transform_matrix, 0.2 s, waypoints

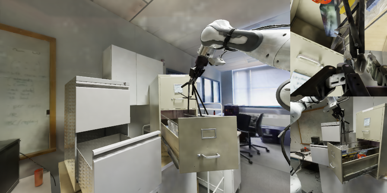R 462 -194 645, 57 -13 -81, 4 99 -12, 31. Camera 46 516 538, 80 -59 3, -59 -80 -2
matrix: -0.822 0.041 0.569 0.462 -0.037 0.991 -0.126 -0.194 -0.569 -0.124 -0.813 0.645; gripper: 0.031

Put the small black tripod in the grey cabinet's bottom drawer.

matrix: -0.810 -0.009 0.586 0.511 -0.075 0.993 -0.089 -0.131 -0.581 -0.116 -0.805 0.647; gripper: 0.000
